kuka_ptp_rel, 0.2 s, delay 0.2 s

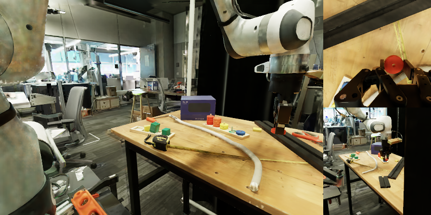R joints -26 27 13 -105 -7 133 -119, 633 -154 92, 2 -1 -100, -94 -33 -2, 36. Camera 53 -282 267, 63 75 -21, 76 -64 -2

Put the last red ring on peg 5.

PTP_REL {A1 1.88, A2 0.38, A3 0.00, A4 0.46, A5 -0.21, A6 0.38, A7 2.99}
GRIP(22.0)
